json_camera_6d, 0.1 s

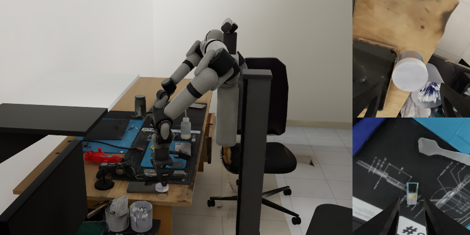R -94 68 2158, 0 94 35, -90 16 -41, 29. L -54 235 1556, 0 94 33, 26 32 -91, 71. Camera 824, 0 -94 -34
{"right": {"position": [-0.094, 0.068, 2.158], "rotation": [0.435, 0.315, -0.843, -0.900, 0.156, -0.407], "gripper": 0.029}, "left": {"position": [-0.054, 0.235, 1.556], "rotation": [0.966, -0.085, 0.246, 0.260, 0.322, -0.910], "gripper": 0.071}}

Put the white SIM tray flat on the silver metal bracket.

{"right": {"position": [-0.094, 0.068, 2.158], "rotation": [0.435, 0.316, -0.843, -0.900, 0.154, -0.407], "gripper": 0.029}, "left": {"position": [-0.052, 0.237, 1.557], "rotation": [0.966, -0.088, 0.244, 0.260, 0.322, -0.911], "gripper": 0.071}}
